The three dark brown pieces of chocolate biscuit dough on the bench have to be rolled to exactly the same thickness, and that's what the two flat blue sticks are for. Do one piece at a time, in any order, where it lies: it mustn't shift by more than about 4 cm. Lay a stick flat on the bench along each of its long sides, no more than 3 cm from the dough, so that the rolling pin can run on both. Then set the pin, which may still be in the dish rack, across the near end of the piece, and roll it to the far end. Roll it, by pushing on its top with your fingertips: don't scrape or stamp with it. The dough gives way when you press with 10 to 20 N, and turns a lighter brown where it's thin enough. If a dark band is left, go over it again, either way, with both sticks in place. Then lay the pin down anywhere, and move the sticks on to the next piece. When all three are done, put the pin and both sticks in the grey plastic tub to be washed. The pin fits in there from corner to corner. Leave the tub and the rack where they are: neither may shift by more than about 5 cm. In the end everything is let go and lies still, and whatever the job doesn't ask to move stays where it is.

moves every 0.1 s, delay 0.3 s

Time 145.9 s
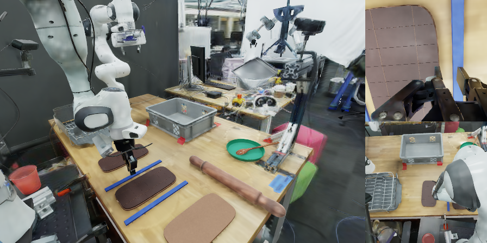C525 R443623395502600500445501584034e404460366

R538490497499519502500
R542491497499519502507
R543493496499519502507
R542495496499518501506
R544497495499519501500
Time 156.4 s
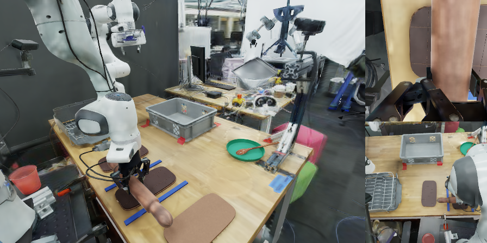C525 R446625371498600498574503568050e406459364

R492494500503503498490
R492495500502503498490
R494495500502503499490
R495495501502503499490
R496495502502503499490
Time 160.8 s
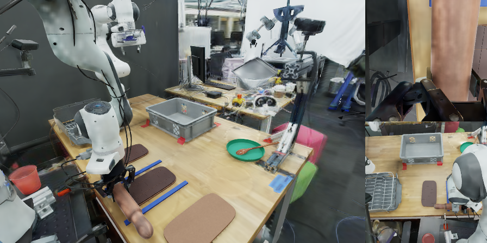C525 R435630368498600500575501566050e412464367

R503506502499500499518
R503506502499500499518
R502505501499501499512
R500505499
R499504497
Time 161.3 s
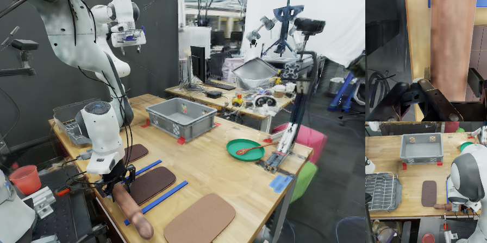C525 R436630369499600501575500566067e412464368

R498503497
R499501498
hold
hold
hold
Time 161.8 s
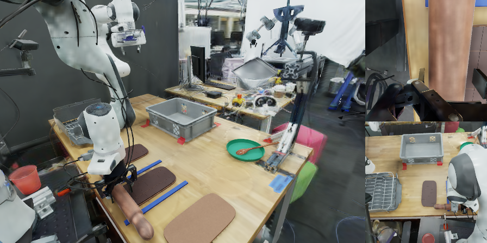C525 R436632369500600500576501565068e412466369

R500485500500497500500
R500472500500494499500
R498459501501490499500
R493446500502486498500
R487451497502481498500
R481461497503478498500
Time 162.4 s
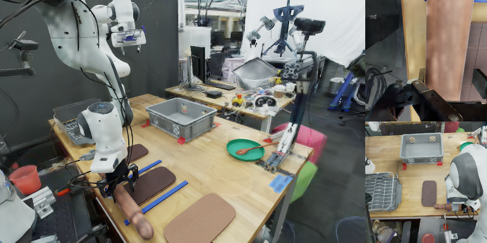C525 R439630369501600497572502570068e410464367

R477475498503475499500
R482487495501474499500
R490493493500474498492
R493496492500474498492
R493498493500474497487
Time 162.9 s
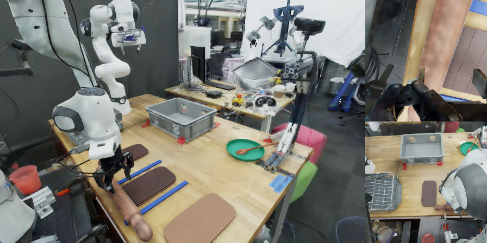C525 R436619370506600499550498587068e403455358

R493500492500474497494e542506465
R492503492500473497488e539508470
R490505494500472498494
R489505496500474499490
R488503499499476499500
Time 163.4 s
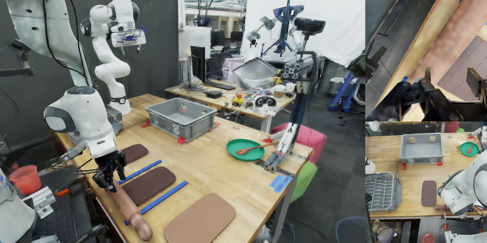C525 R436617368511599500519497598053e410455351

R489501501500482499494
R491499501500486499500e506502495
R492499501501491499500
R492499501501494500500
R493500500501496500500
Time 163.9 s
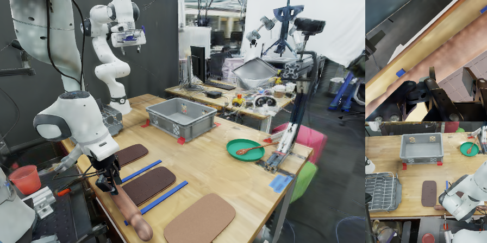C525 R435619367513599502496499600042e417457346

R493500500501497501500
R493500501
R494500500
R496499500
R498499500
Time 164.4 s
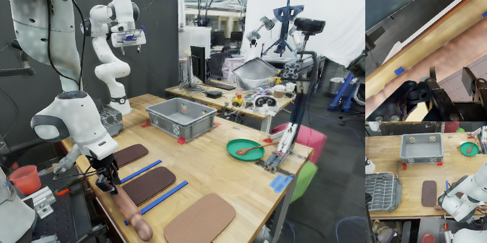C525 R434619367513599503490499599041e419458346

hold
hold
hold
R497503498500500499500
R494507495500499499500
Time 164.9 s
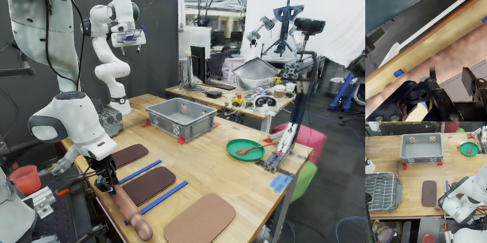C525 R433619367512599503488498599041e419458345

R494510495
R494513495
R497513497
R499512498
R502510498
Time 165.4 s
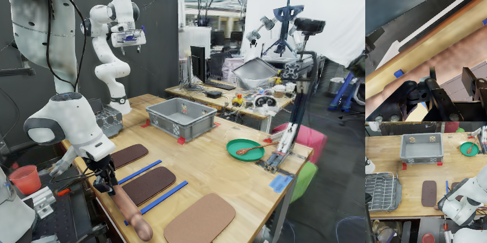C525 R432620366514599504487498599041e422459345

R503509499e508508504
R505509500e506507505
R505509500
R504510500
R504511501
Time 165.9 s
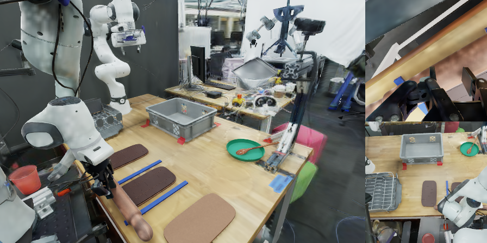C525 R431622366513599504487498599041e427463345

R504513501
R503516501e514516511
R502520500e512517517
R500523498499501503500
R497525495498501504500
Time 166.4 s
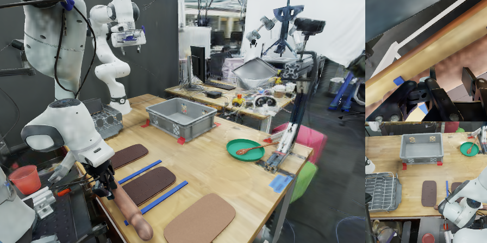C525 R432623366515599505486497599041e428464346

R494526492497501505500e513520519
R491526490496501505500
R491526490496501506500
R496523494496501506500
R501521499496501506500
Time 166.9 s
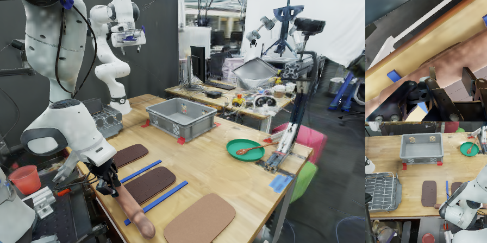C525 R434623368518598508486495599042e426464349

R503521501496501506500
R506521503496501507500
R507521504496501507500
R507521504496501507500
R505520503495501508500
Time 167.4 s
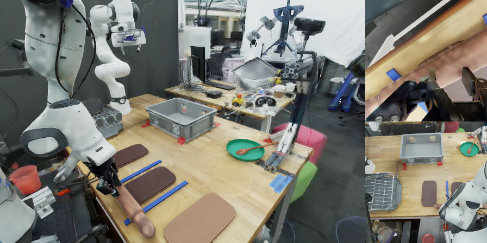C525 R435623369519598508486495599042e425464351

R502519500495501508500
R500500500500500500500
R500500500
R496500496
R496501495
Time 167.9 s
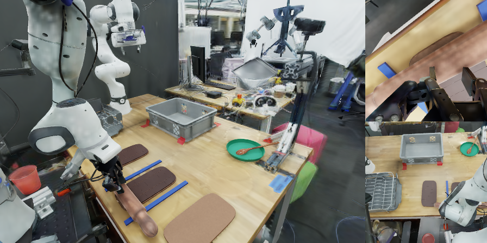C525 R438623372519598508486494599041e424464351

R497502494
R499501496
R502501497
R502501497
R502501497
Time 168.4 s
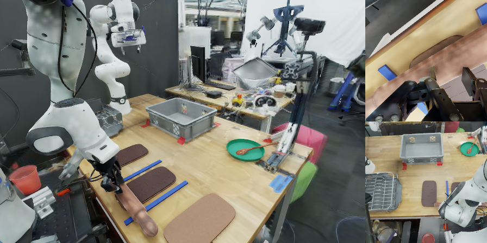C525 R436623372519598509486494599041e424464351

R504501495497501504500
R505500492493502507500
R505502493493502507500
R505503493494501506500
R504505494496500504500
R503508494497500503500
R503510494497500503500
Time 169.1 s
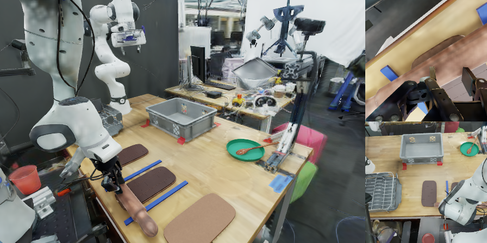C525 R437623371516599506488496599042e422462351

R503513494497500503500
R503515494497500503500
R502518494497499503500
R504520496497499503500
R506522498497499503500
R507521499496499504500
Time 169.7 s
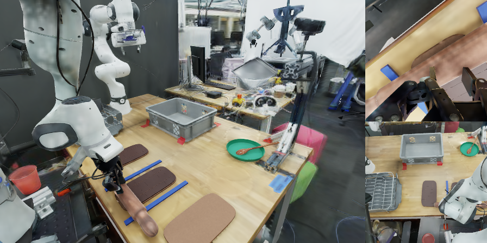C525 R437623372516599506488496599042e421461352

R507521499496499505500
R508521500496499505500
R510520502496500506500
R511521503496500506500
R511521504496500507500
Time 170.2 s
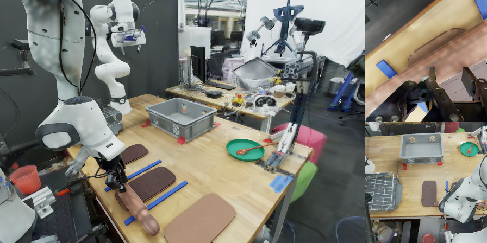C525 R440623373518598506487496599042e421462353

R514521506496500507500
R516521508496501508500
R516522509496501508500
R515522508496500508500
R511520505496500507500
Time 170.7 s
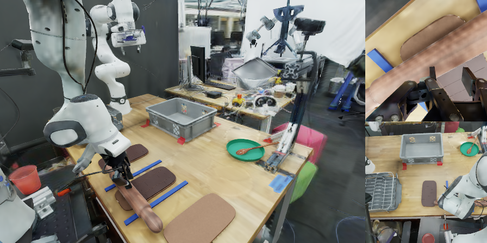C525 R445622378519598506487496599042e419462355

R507518502496500507500
R501510497496500506500
R497502495497500506500
R494494495497500506500
R493485496498500505500
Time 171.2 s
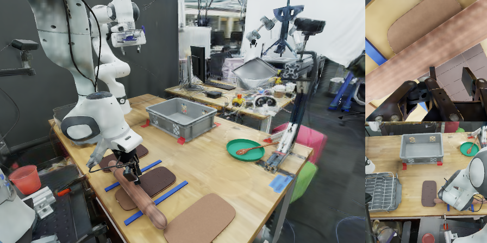C525 R451623382518598505488497599041e416461358

R493485499499499505500
R495485504500499503500
R496487506501498502500
R496489505
R496490505
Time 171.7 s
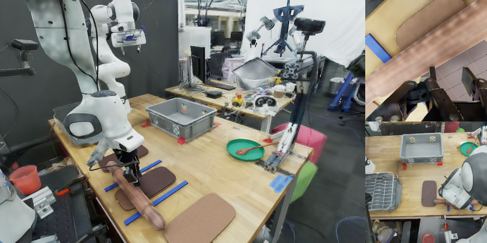C525 R450622379514599501489500599041e411460360

R497490504
R497490504
R498492504
R499495502
R499498500
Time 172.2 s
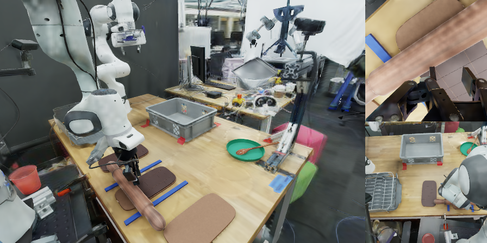C525 R450621380513599502488500599041e409458360

R499501498
R500503498
R500503499
R501503500
R501502500
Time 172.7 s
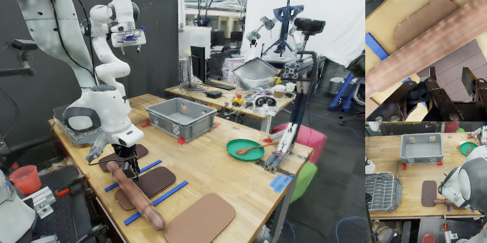C525 R449619381513599503487499599041e406457359

R501502500
R501502500
R501502500
R501502500
R492502492501501499500
R483502485502501498500
R477503478503501497500
R474505474503501497500
R479507481503501498500
R483510490
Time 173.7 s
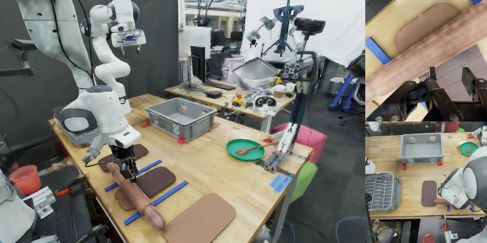C525 R446619378514599504487498599041e410457356

R489510501
R493510508
R495509510
R497508511503501500500
R499507511503501500500
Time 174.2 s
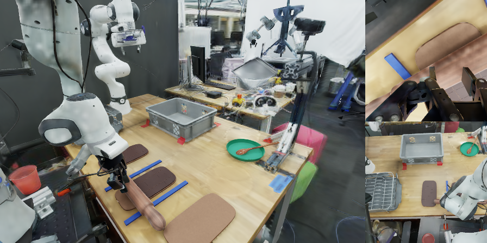C525 R441621370516599504487498599041e418459350

R500507511503501500500
R501507512503502500500
R501508512503502500500
R501509512503502500500
R501510511503501500500
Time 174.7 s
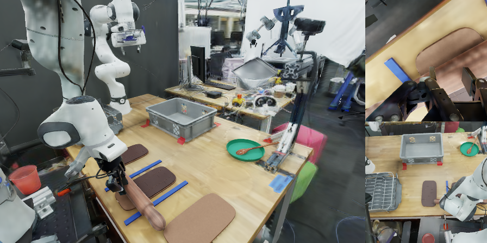C525 R440623370516599504486499599041e421461351

R500514510503502501500
R499517510503502501500
R504519514503502502500
R509521518503502503500
R510521520502502503500
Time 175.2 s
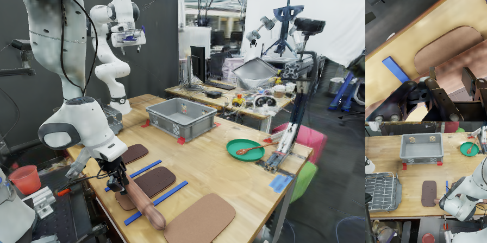C525 R441623371518598504486498599041e422462352

R509521519502502504500e513516513
R506522516501502505500
R502522513500502506500
R499522511500502507500
R497522509500502508500
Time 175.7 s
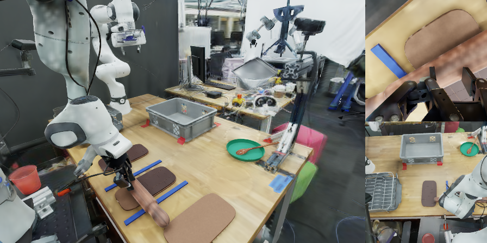C525 R446623375522597507486496599041e423463353

R497521508500502508500
R496520508499501507500
R496520508499501507500
R499519510499501507500
R503519514500501507500
